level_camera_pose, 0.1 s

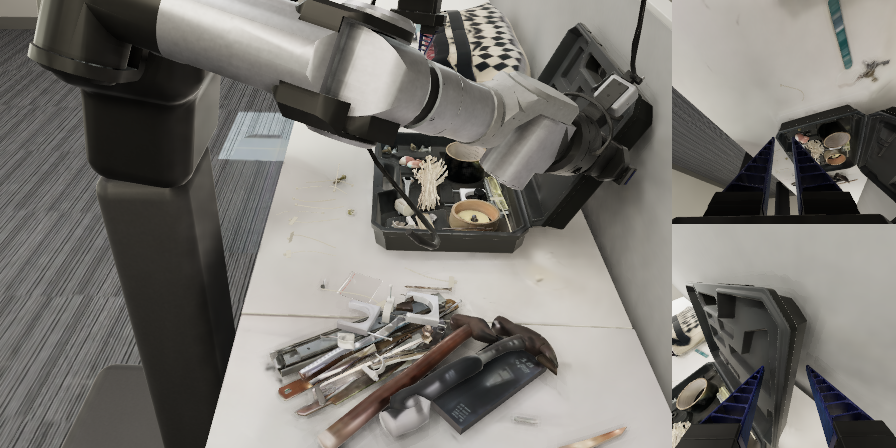R 421 484 873, 69 38 62, 59 20 -78, 62. L 161 509 1345, -8 98 -19, 91 -1 -41, 27. Camera 670, -1 57 82, 100 1 0
R605621468569538562559520422062 L540627586492598481591499459027

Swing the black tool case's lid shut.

R603619469568538563564511424062
